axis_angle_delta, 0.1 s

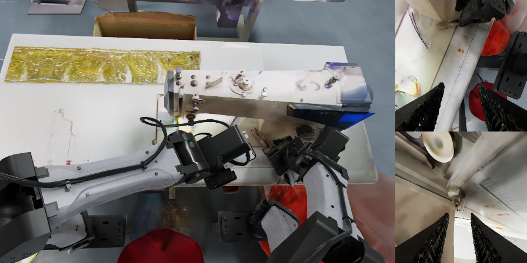R 216 -291 33, 55 19 -81, -55 81 -19, 42. L 150 -123 96, 17 -41 -90, -93 -36 -1, 63. Camera -2 -2 723, 36 -9 -93, -4 -100 9

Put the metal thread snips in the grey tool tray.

right position: -0.2 -1.0 0.1; rotation: -0.47 0.82 -0.31 6.0; gripper: 4.3
left position: 0.0 0.0 0.0; rotation: 0.21 -0.97 -0.08 0.1; gripper: 6.4
